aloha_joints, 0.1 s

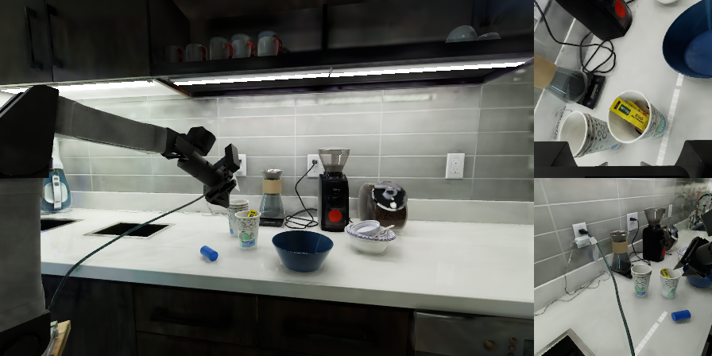R joints 29 94 85 -28 13 55, 417 226 171, 79 18 -59, -26 -78 -58, 35. Camera 176 -414 315, 52 85 -11, 85 -53 -1
[0.501, 1.646, 1.480, -0.483, 0.225, 0.964, 0.47]

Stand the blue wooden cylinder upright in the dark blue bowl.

[0.464, 1.668, 1.574, -0.722, 0.130, 1.151, 0.48]
